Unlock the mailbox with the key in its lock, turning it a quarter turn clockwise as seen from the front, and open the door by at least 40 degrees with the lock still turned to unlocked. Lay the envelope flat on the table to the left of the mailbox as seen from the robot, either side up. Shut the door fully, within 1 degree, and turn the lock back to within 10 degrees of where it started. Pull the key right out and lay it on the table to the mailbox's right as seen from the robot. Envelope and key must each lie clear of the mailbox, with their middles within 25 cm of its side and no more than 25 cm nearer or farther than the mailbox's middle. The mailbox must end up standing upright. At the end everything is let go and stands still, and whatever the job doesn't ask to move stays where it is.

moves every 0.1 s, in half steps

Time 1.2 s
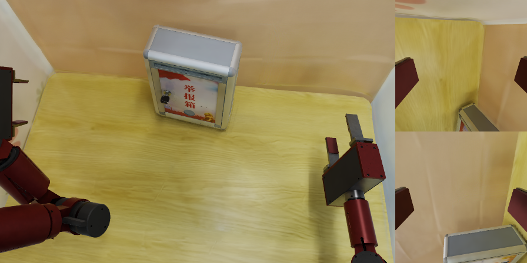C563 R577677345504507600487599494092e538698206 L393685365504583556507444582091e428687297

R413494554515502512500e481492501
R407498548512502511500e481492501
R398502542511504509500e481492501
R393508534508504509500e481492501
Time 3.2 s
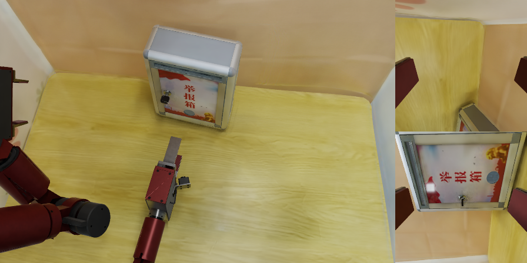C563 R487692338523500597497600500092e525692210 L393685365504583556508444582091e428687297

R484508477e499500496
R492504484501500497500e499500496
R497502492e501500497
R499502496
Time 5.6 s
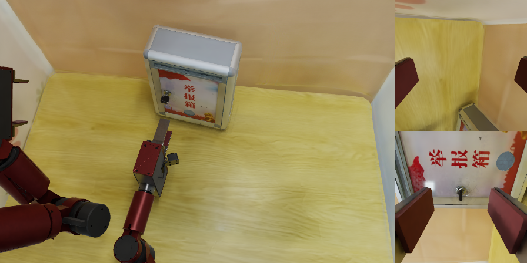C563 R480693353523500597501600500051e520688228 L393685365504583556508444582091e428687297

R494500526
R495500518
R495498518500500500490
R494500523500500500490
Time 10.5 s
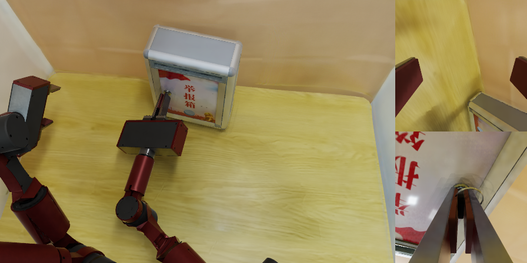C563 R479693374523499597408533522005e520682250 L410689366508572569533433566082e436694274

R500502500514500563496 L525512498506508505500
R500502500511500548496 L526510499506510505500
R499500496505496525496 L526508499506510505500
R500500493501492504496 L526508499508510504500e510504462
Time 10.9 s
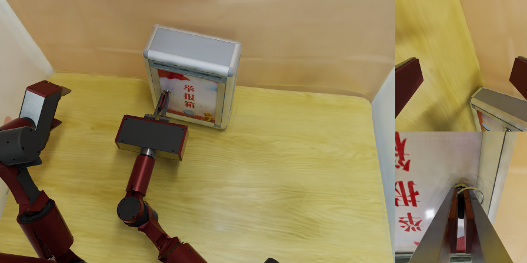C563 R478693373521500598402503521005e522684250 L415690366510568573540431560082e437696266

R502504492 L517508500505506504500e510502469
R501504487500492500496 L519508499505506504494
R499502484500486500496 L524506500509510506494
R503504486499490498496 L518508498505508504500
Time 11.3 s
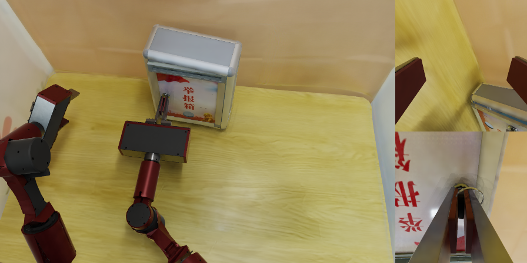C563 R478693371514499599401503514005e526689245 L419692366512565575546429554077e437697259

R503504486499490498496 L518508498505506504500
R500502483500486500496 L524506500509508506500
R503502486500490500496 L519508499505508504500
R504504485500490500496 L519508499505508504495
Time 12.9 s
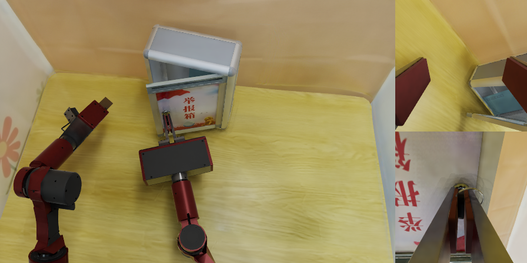C563 R480693358478499598403504478005e545704226 L437697366523552582565429527068e429702241

R506502484500486500496 L524506500507510507500
R505502487500490500496 L519506499505506504500
R508502487500490500496 L519506499505506504494
R509502484500486500496 L523508499509510506494
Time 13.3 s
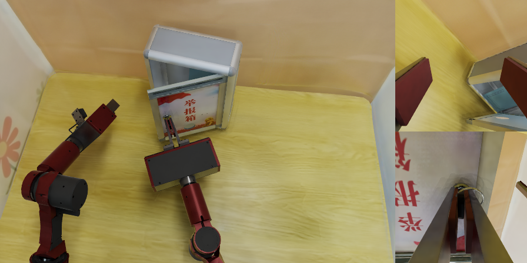C563 R481693355468499595405504468005e548705221 L442698366526548584569430519064e426703238

R507502488500490500496 L517506500505508504500
R508502487498490501496 L519508499505508504500
R509502484500486500496 L524508500509508506500
R508504487499490503496e448472455 L518506498506506505500
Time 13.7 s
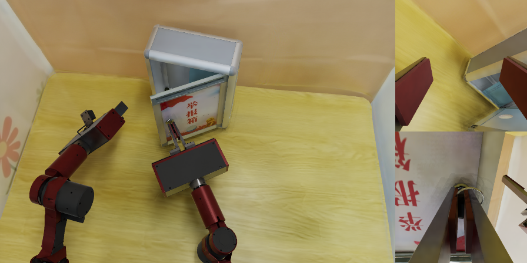C563 R483693352459499591409504460005e544703213 L447699366529545584573432511063e422705235

R508502487498490501496e449472464 L519506499505508504495
R512502485497488502496 L524508500506510505495
R509504489501490497496 L519506499505506504500
R509502489499488498496 L517506500506506505500
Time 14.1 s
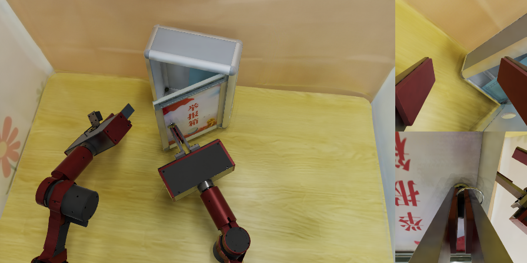C563 R485693350452499588412503452005e539700209 L451700366533542585575434504059e418706235

R512502485500486500496 L524508500509510506500e473508499
R509502489502490499496 L519506499507508503500
R510502490501490497496 L517506500505506504495
R513502487499486498496 L524506500507508507495
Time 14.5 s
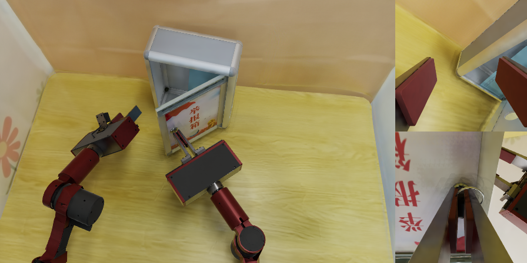C563 R486693347444499583418503444005e542701209 L456702367536539585578437495055e414707234

R510502490500490500496 L519506499506508505500
R510502490502490499496 L517506500505508504500
R514502488500486500496 L524506500508510504500
R513502491500490500496 L519504499507506503500
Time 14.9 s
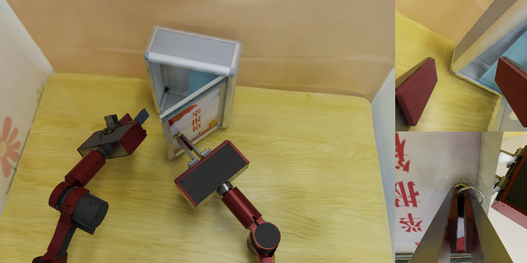C563 R489693344436499577423503436005e548704210 L460703366540536584579440488054e410708235

R512502492502490499496 L517506500506506505500
R514502488500484500496 L524508500507510507500
R512502492499488498496 L519506499505508504500
R512500492501490497496 L517504500505506504494
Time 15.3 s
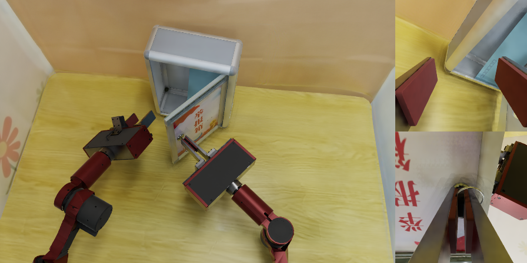C563 R491693342430499571429504430005e555706213 L464705366544534583581444481052e408709236

R515500490502486499496 L523506501509508506494
R512502492500490500496 L519506499507508503500
R513502494500490500496 L517506500505508504500
R513500491500488500496 L522504500506508505500
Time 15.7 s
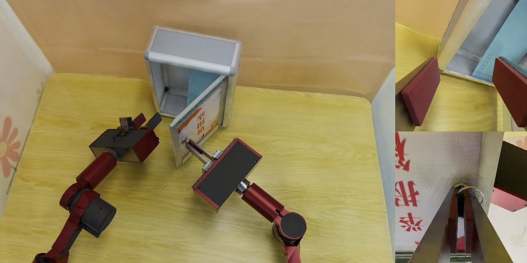C563 R494693340423499564436503423005e561708216 L469706366548532582581448473049e405709237

R513502491500490500496 L519504499506506505500
R513500494500490500496 L517506500505506504495
R511502495500490500496 L517506500507506503495
R511502495502490499496 L516504502507506503500
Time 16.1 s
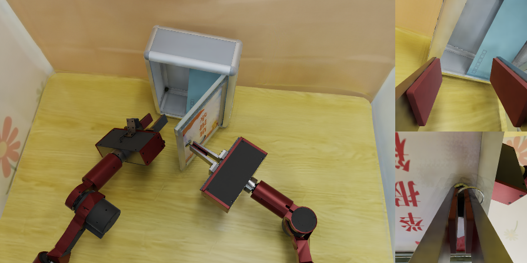C563 R496693339418499558442503419005e566709220 L473707366551529581581452467045e403710239

R509500496501492497496 L513504501505506504500
R509500496499494498496 L513502501502506503500
R509502496500494500496 L512502499502504503500
R508502497500494500496 L510502500504504502500
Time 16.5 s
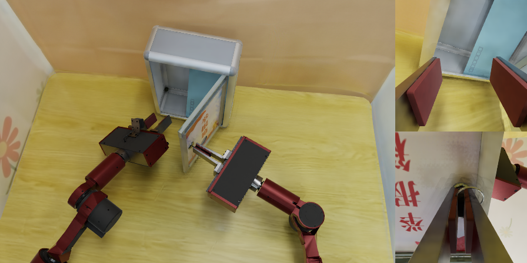C563 R498693338416499554446503416005e570710222 L475708366553529580581454463045e401710241

R508502497500494500496 L510502500504504502500
R506500498 L508502502
R506500498500496500496 L507502500503502501500
R503500498 L504502499
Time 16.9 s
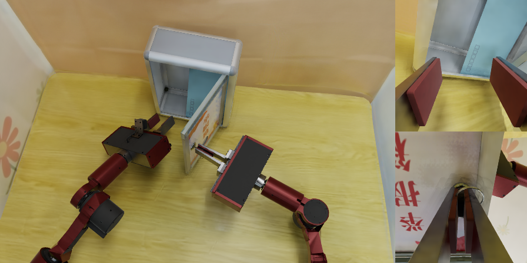C563 R499693337414499551449503414005e572710224 L478708366555527579580456460045e400711242

R504502499502496499496 L506502501502502503495
R506502498 L507500500502504503495
R504500499500498500496 L506500501
R503500498500496500496 L503502501
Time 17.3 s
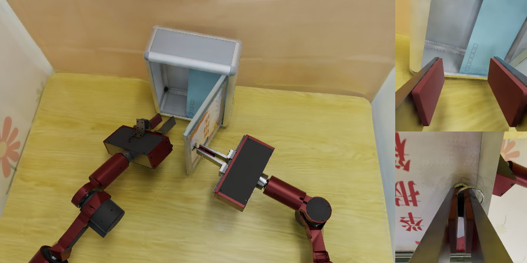C563 R500693337413499549451504413005e573710225 L479709366556527579580458458040e399711243

R503500498 L504502499503502501500
R504502499 L504502499
R504502499500498500496 L503502501
R503500498500496500496 L506500501501502502500
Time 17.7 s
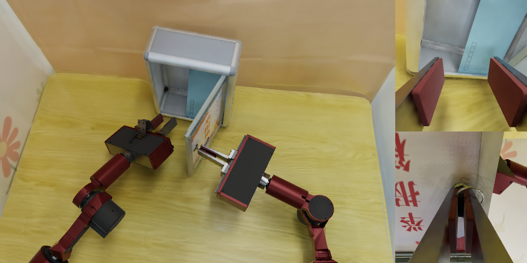C563 R500693337412499547453503412005e575710226 L480709366556526578580458456040e399711243

L506500501
R503500501500498500496 L504500499501502502500
R504502499500496500496 L504500499
R503502498 L506502501503502501500
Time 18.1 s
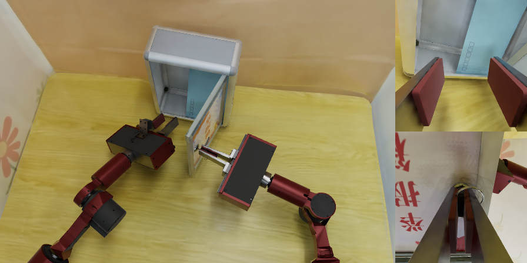C563 R501693336411499545455503411005e576710227 L481709366557526578580460455040e399711244

R504500499 L506502501
R503500501500498500496
hold
hold
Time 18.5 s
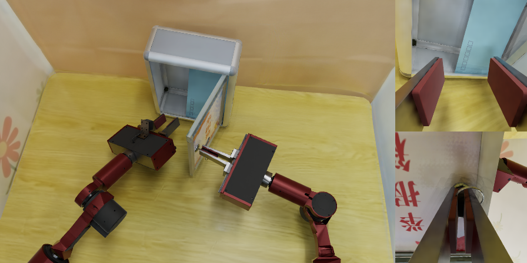C563 R501693336410499544456503410005e576710228 L481710366558526577579460454040e399711244

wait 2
L505502504
L509504506
L515506512501500502507
L518508516500500500507
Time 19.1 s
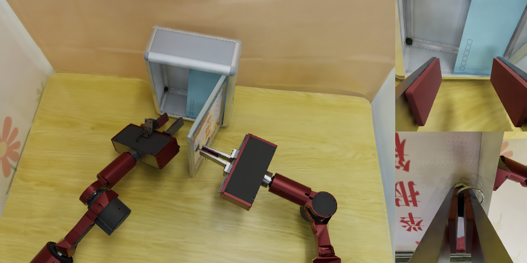C563 R501693336410499544456503410005e576710228 L484711368558526577580461454046e400711246

L512504511
L514504510500500500506
L519506514500500500506
L512502511
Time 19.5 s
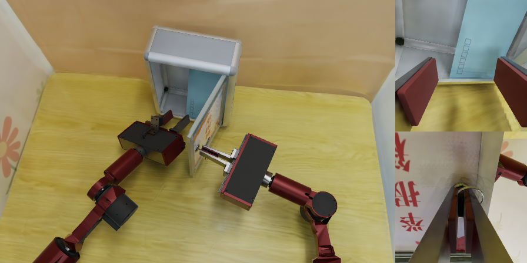C563 R501693336410499544456503410005e576710228 L487712371558526577579461454052e404710248

L512504511500500500506
L517508515500500500506
L512504511
L514504510500500500505
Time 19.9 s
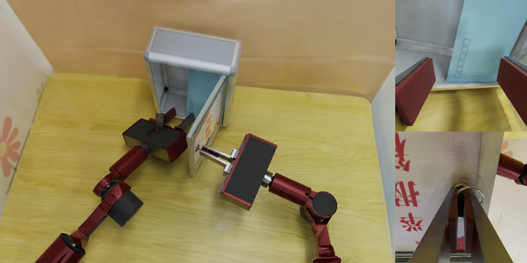C563 R501693336410499544456503410005e576710228 L490714373558526577579461454060e406710250

L519506514500500500505
L512502511
L510502510
L513504513
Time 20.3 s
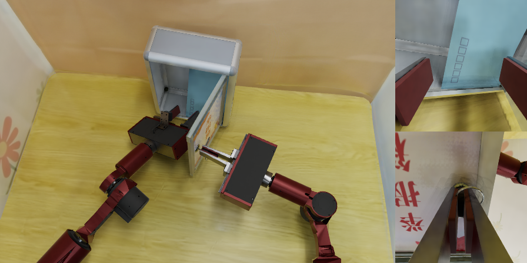C563 R501693336410499544456503410005e576710228 L493715375558526577579461454063e409709252

L515504514
L516504516
L516504516
L513504515
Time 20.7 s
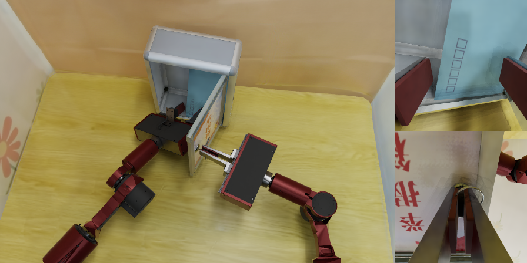C563 R501693336410499544456503410005e576710228 L496716379558526577579461454063e412708255

L513504515
L513504515
L510502510
L507502507
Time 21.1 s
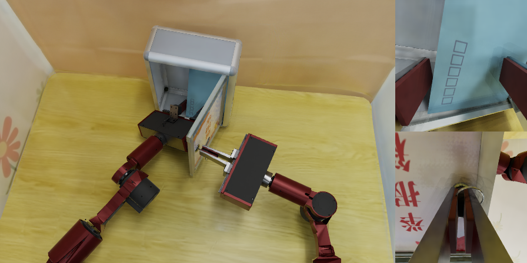C563 R501693336410499544456503410005e576710228 L499717381558526577579461454063e415707257

L505500504500500500492
L501500502500500500492
hold
hold
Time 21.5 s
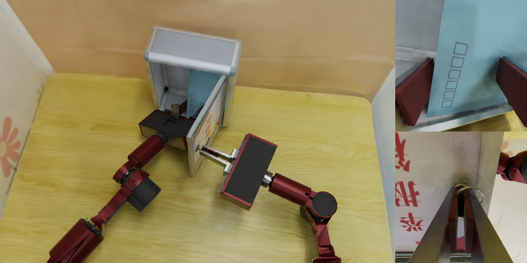C563 R501693336410499544456503410005e576710228 L499717382558526577579461454056e415707258

hold
hold
L500500500500500500489
L500500500500500500489
hold
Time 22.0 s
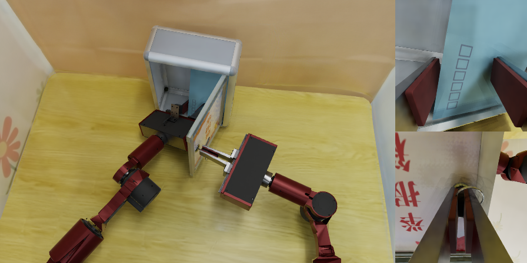C563 R501693336410499544456503410005e576710228 L499717382558526577579461454046e415707258

hold
hold
hold
L499496498503500501487
L499494498504502502487
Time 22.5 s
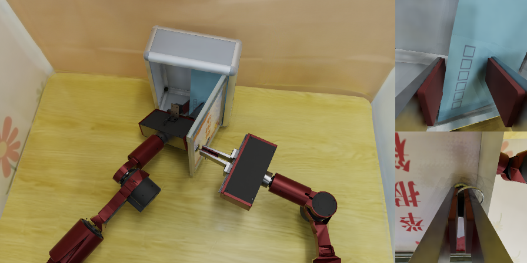C563 R501693336410499544456503410005e576710228 L499716382558525577579462453035e415707258

L499492496509504506487
L500488493514508507490
L499488491514508507490
L497488492514508507492
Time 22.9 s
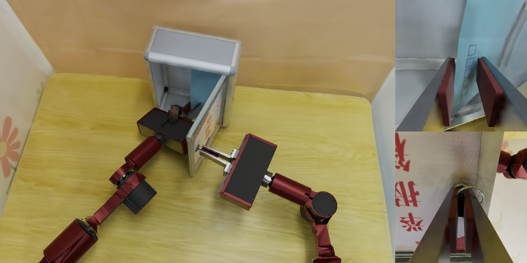C563 R501693336410499544456503410005e576710228 L499714380561521576578470446018e410708259

L498486489513510505491
L497486488511510505493
L495488489509508506495
L492488488508506504500
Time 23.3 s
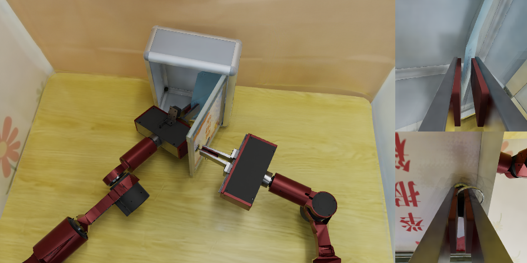C563 R501693336410499544456503410005e576710228 L498711378565518574576478439008e403709261

L490490485504506502500
L490492482
L488496482500502500493
L487496480500502500493
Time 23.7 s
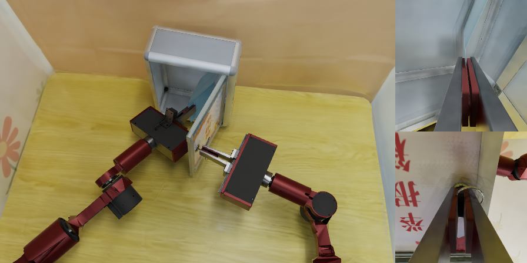C563 R501693336410499544456503410005e576710228 L496708375567516572574479436001e398710261

L484498480
L482498481502498499500
L481498479
L484500484
